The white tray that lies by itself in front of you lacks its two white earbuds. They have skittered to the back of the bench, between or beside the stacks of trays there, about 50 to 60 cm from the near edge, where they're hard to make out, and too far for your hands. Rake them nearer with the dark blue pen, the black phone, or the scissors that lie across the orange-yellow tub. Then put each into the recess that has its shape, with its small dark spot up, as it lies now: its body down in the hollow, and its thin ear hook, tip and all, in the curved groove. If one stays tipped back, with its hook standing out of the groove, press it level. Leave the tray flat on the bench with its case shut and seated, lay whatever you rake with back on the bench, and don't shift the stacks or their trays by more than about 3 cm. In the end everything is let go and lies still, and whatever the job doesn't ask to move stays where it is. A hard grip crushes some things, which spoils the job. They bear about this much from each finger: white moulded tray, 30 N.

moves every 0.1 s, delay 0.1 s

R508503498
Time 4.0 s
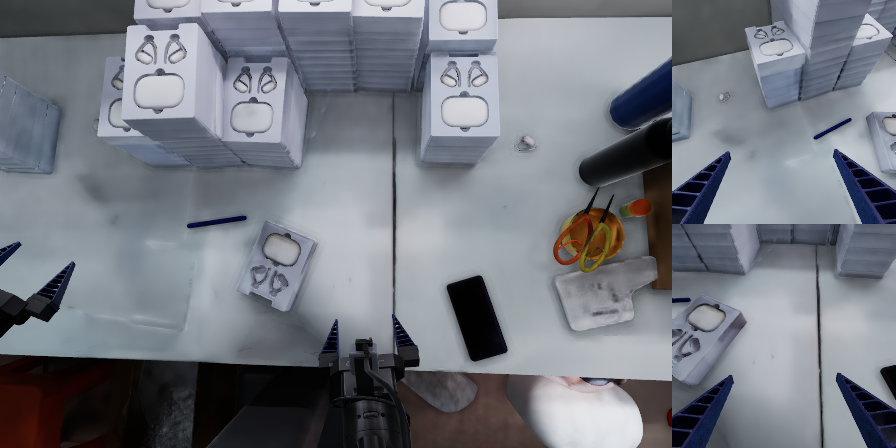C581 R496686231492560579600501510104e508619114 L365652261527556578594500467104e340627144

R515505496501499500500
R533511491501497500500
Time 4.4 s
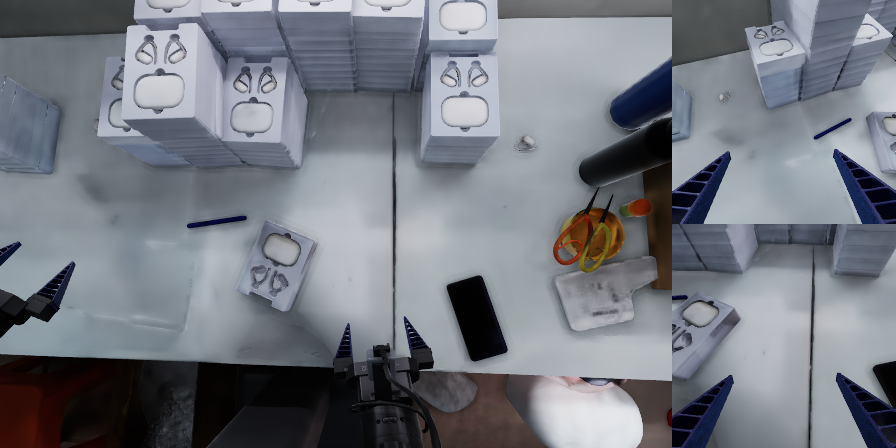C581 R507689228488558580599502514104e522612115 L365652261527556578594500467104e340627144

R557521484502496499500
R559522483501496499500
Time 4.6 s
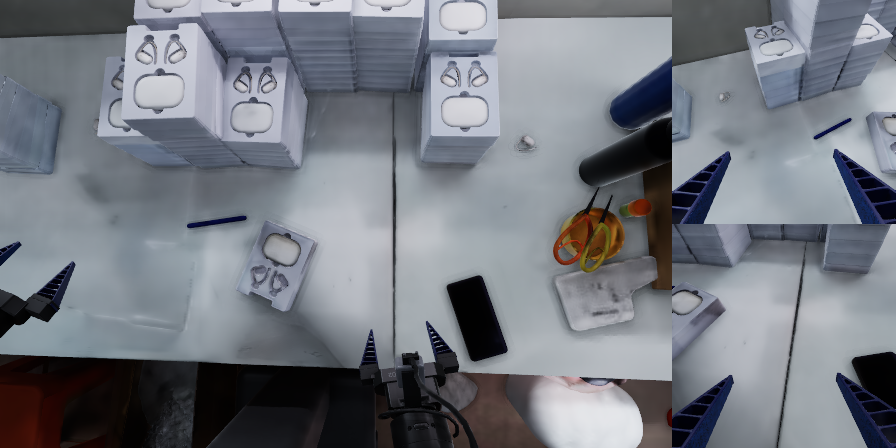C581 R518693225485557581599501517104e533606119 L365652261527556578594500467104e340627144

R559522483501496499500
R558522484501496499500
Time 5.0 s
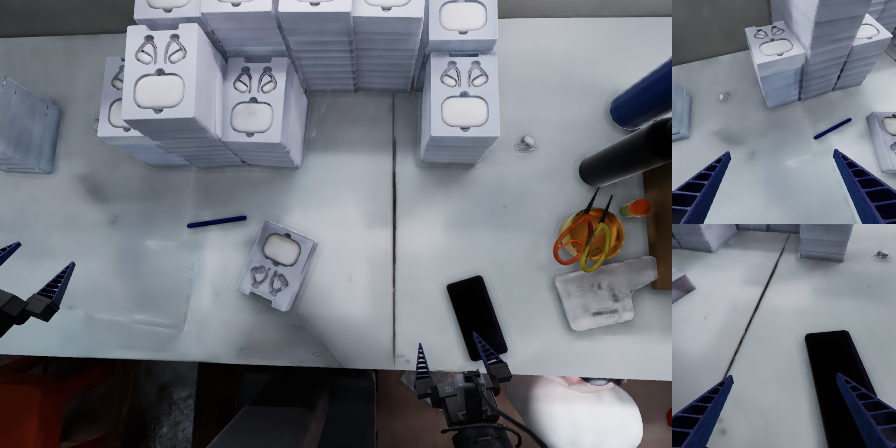C581 R541701218481554582597501522104e548600131 L365652261527556578594500467104e340627144

R551520484501496499500
R538515488501497499500
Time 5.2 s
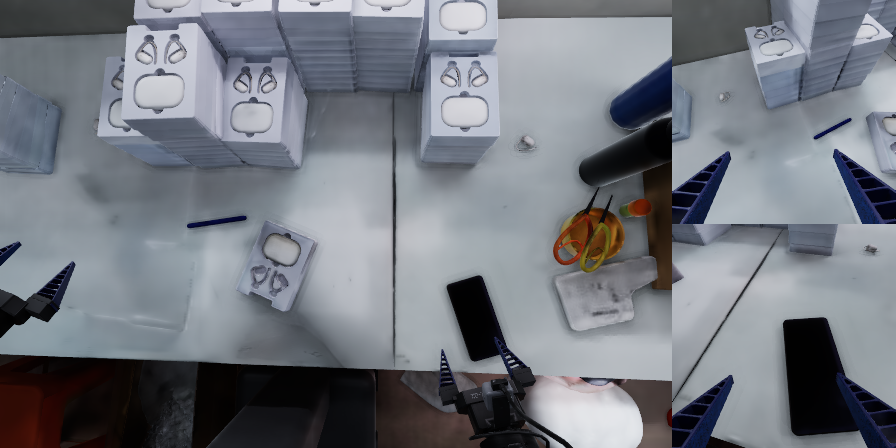C581 R551704215478553582597500525104e551602137 L365652261527556578594500467104e340627144

R527511492
R511505497
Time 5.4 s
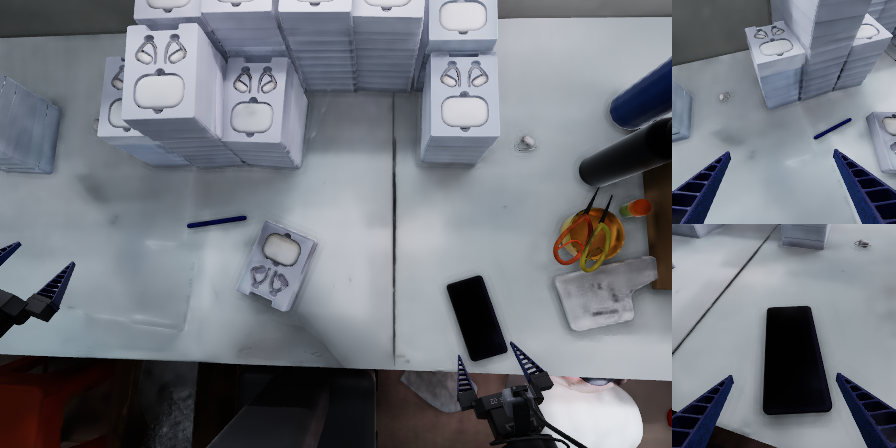C581 R557707213478553582596500526104e551604140 L365652261527556578594500467104e340627144

R503502499
hold
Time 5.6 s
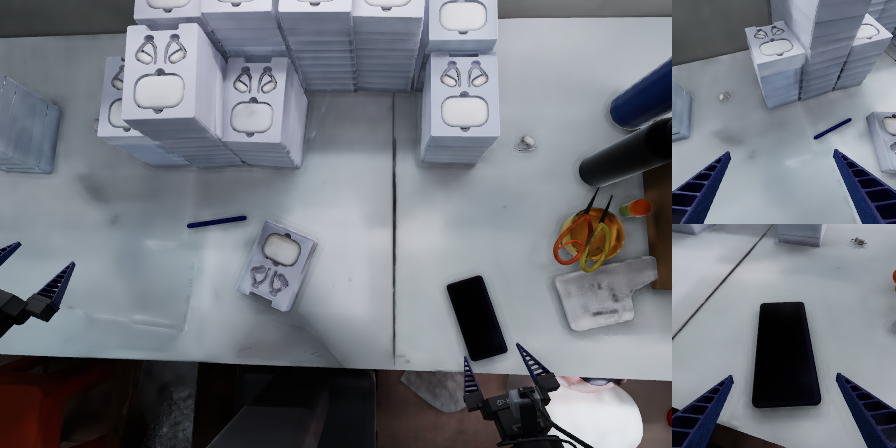C581 R558707213478553582597499526104e551605140 L365652261527556578594500467104e340627144

hold
R499504501500499501500
R499508503
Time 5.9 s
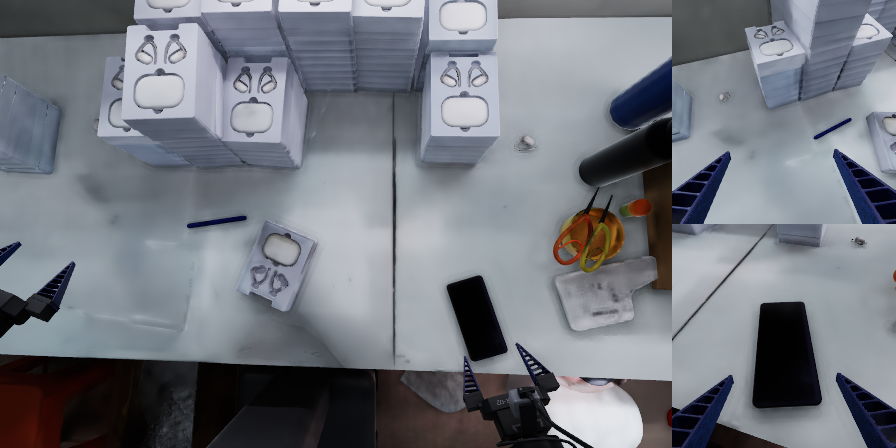C581 R558707213477553582596500527104e551606141 L365652261527556578594500467104e340627144

R501513504500498500500
R501516504
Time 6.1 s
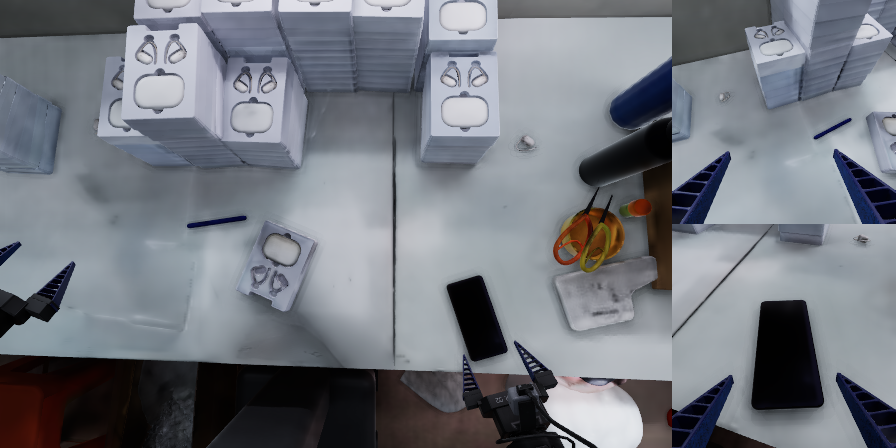C581 R558710214476553581596500528104e551608143 L365652261527556578594500467104e340627144

R502517502
R501515501
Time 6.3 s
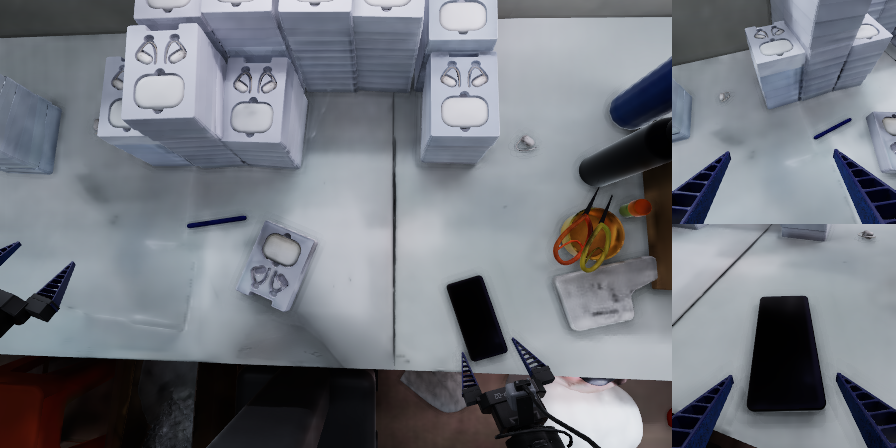C581 R558713215476553581596500529104e550612144 L365652261527556578594500467104e340627144

R501510500
R501506500
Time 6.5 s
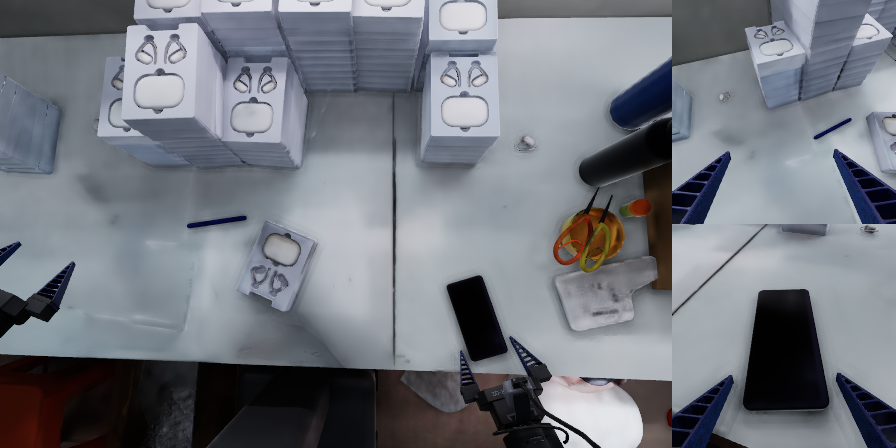C581 R558716215476553581596500529104e549614145 L365652261527556578594500467104e340627144

R501503500500500500460
R500501500500500500460
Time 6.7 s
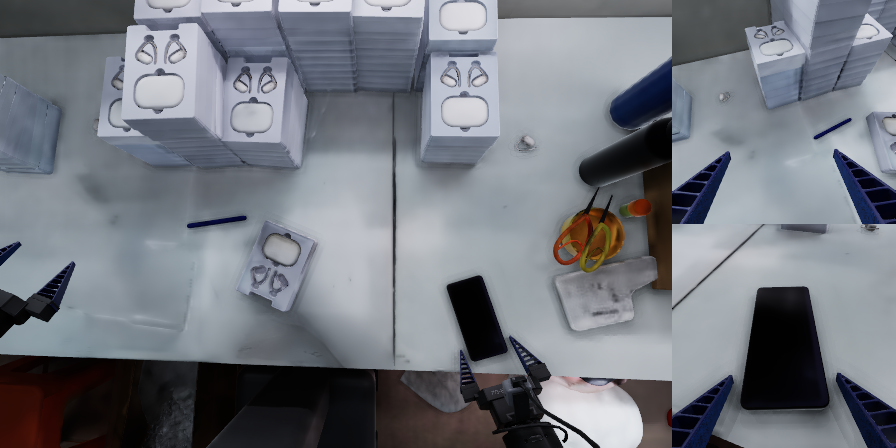C581 R558716215476553581596500529092e549615146 L365652261527556578594500467104e340627144

R500500500500500500460
R500500500500500500460
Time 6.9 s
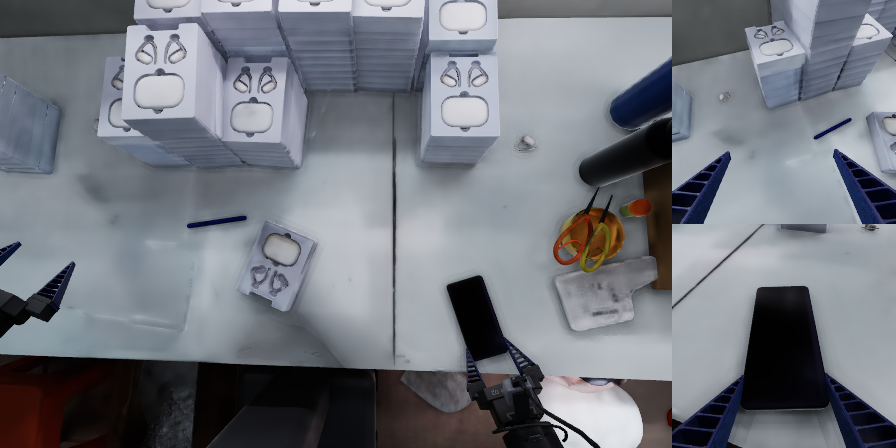C581 R558716215476553581596500529078e549615146 L365652261527556578594500467104e340627144

R500500500500500500460
R500500500500500500460
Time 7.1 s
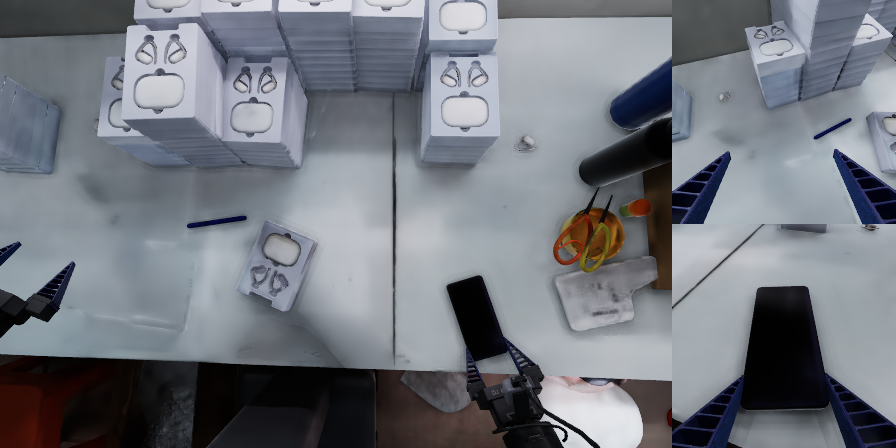C581 R558716215476553581596500529078e549615146 L365652261527556578594500467104e340627144

R500500500
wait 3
R500495501
R500490503
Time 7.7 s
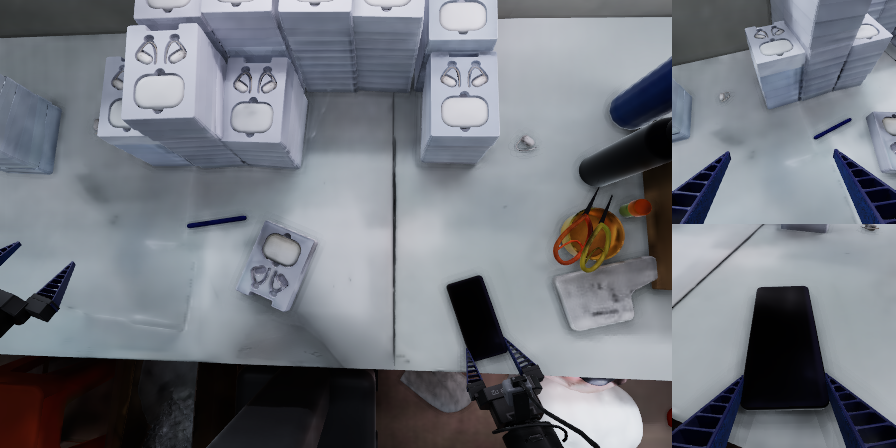C581 R558716214476553581596500529078e549614146 L365652261527556578594500467104e340627144

R501480513499502500490
R501472521498505500490
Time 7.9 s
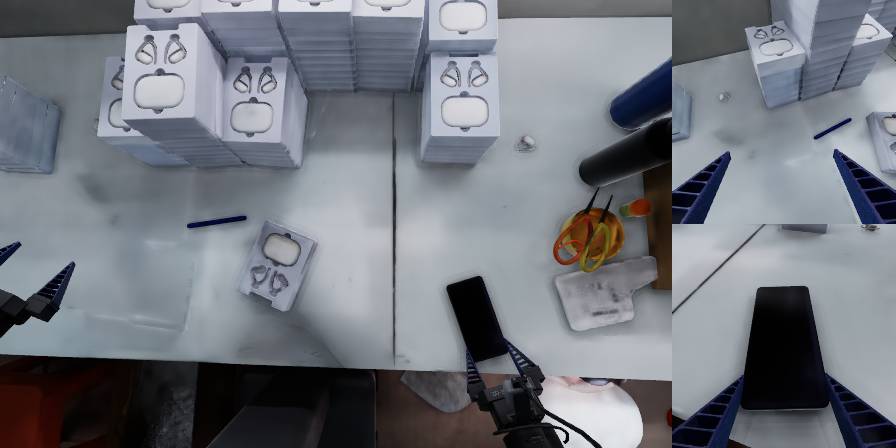C581 R559713216477555580596500527078e551610144 L365652261527556578594500467104e340627144

R498468531497508500490
R496470537495511499490
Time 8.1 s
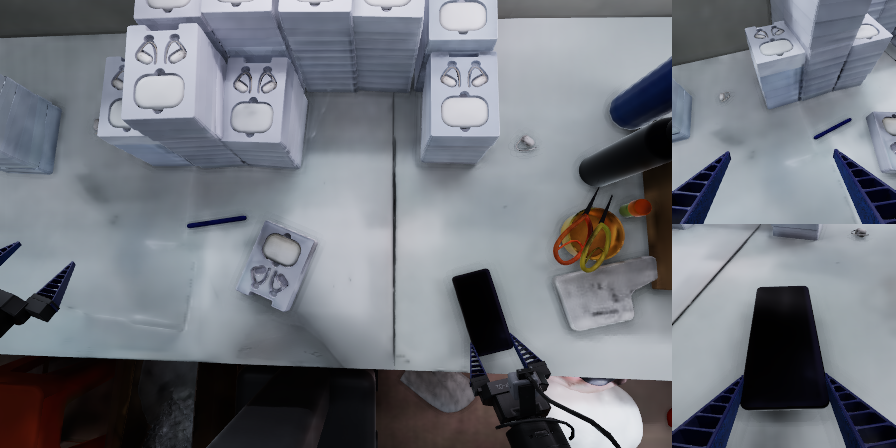C581 R560708221483558580598500521078e553604143 L365652261527556578594500467104e340627144

R495469543494513500490
R495468545493514500490
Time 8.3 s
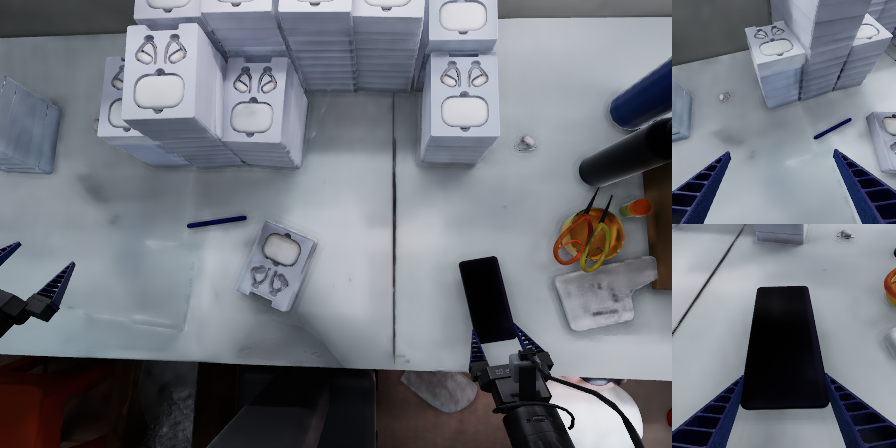C581 R560703229491562578599501511078e554599142 L365652261527556578594500467104e340627144

R496469545493514499490
R495470546494514500490
